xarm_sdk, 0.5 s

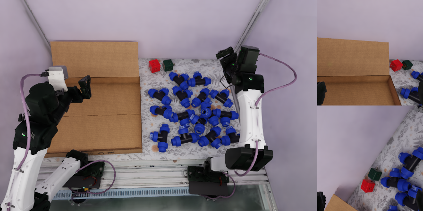R 406 -310 381, 85 3 -53, -43 -57 -70, 93. L 231 275 422, 97 -9 -24, -4 -98 19, 93. Camera -182 3 989, 50 -5 -87, 3 -100 7
right.set_servo_cartesian([406.4, -310.4, 380.7, -127.1, -27.9, -68.6])
right.set_gripper_position(850)
left.set_servo_cartesian([230.8, 275.4, 421.6, 141.0, -72.3, 35.2])
left.set_gripper_position(850)

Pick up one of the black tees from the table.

right.set_servo_cartesian([431.6, -356.5, 318.5, -140.6, -10.4, -82.0])
left.set_servo_cartesian([217.0, 271.0, 398.8, 157.4, -63.6, 19.3])
